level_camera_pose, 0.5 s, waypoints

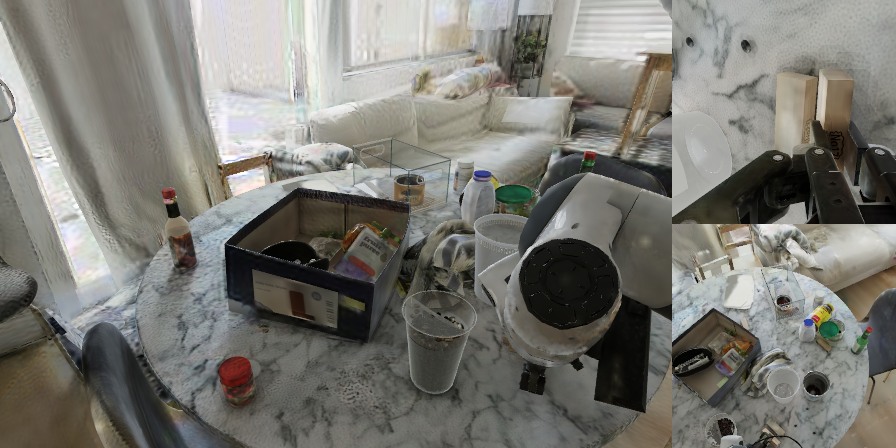R 277 461 464, 31 77 56, -34 64 -69, 14. Camera 491, -2 46 89, 100 3 0
R569615366531577556466564431014

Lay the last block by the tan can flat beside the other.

R568617369531577556463564432000
